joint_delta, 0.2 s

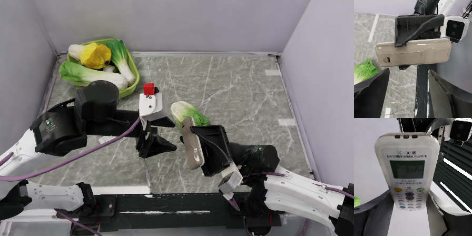R joints 55 45 20 62 -37 -62, 89 -42 396, -14 86 49, 10 -48 87, 49. L joints -65 65 92 -45 21 4, 81 5 432, 7 -96 -29, -100 -8 3, 60. Camera -186 11 961, 51 -3 -86, -2 -100 3

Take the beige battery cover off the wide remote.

R501503500505496502457 L498502502497496500501
